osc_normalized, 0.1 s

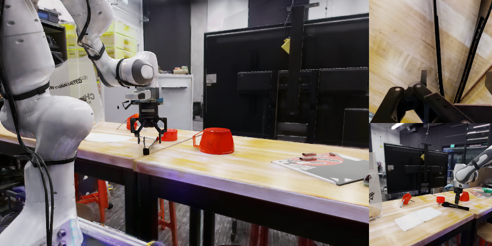R 411 -17 24, 0 -2 -100, 51 -86 2, 78. Camera -390 -576 243, 88 45 -14, 45 -89 1

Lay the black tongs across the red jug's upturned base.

[0.004, 0.003, -0.003, 0.003, 0.001, -0.002, -0.76]
